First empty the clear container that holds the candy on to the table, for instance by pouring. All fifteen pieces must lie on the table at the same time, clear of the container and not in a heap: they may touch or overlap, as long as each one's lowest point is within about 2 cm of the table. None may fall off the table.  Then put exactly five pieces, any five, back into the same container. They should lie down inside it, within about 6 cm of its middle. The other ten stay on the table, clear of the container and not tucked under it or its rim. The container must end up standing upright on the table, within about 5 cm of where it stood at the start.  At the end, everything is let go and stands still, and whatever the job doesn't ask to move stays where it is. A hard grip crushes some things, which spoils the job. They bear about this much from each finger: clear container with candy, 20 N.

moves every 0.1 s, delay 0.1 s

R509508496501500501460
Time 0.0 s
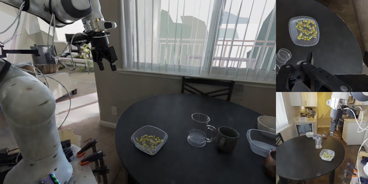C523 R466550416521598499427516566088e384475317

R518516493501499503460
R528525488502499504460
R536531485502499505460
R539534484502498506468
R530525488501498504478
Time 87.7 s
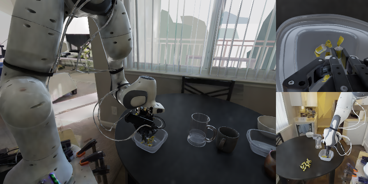C523 R508641405498600499415499553014e459479374

R507501504501501498520
R506500503501501498520
R506501503501501498511
R505489502
R503477502
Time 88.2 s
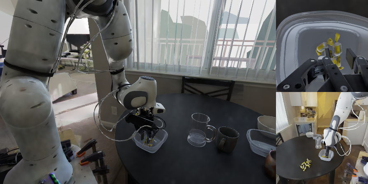C523 R510641405499600499416500554034e459480374

R501455501
R499434499
R496419497
R492411495
R489410491
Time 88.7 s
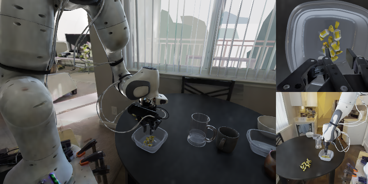C523 R513627408501600501415500553034e451474368

R487412489
R486437488
R487462488
R488484488
R489497488497501501500
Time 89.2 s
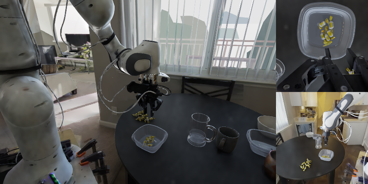C523 R513602409501600502415499553034e435465354

R491500489497501501500
R493499490497501501500
R495497493
R497496496
R498496498
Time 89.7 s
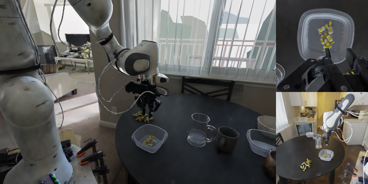C523 R511603406500600500416500554034e434465353

R499497499
hold
hold
hold
hold
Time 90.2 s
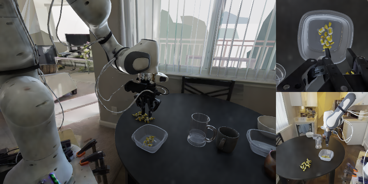C523 R510601406500600500416500554034e433464352

hold
hold
hold
hold
hold
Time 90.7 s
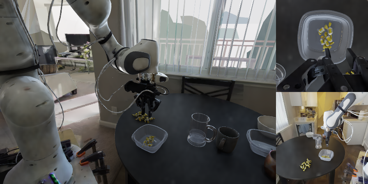C523 R510601406500600500416500554034e433464352

hold
hold
hold
hold
hold
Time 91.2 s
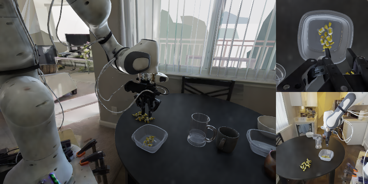C523 R510601406500600500416500554034e433464352

done
